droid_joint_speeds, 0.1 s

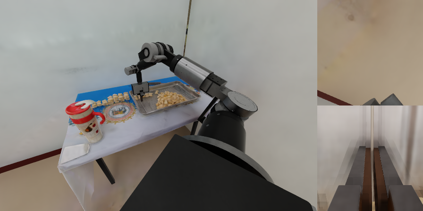R joints 15 79 -86 -42 -8 -64 24, 714 -646 12, 0 0 -100, 51 86 0, 1. L joints -12 52 -54 -99 -124 146 5, 415 539 304, -2 -1 -100, -100 0 2, 74. Torso joints 474. Base. Head -55 36. Camera 105 -46 556, 46 -67 -59, -82 -57 0

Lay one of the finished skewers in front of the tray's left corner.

[0.05, 0.00, -0.01, 0.00, 0.00, -0.08, 0.00, 1.00, 0.00, 0.00, 0.00, 0.00, 0.00, 0.00, 0.00, 0.00, 0.000, 0.000, 0.000, 0.00, 0.00, 0.00]
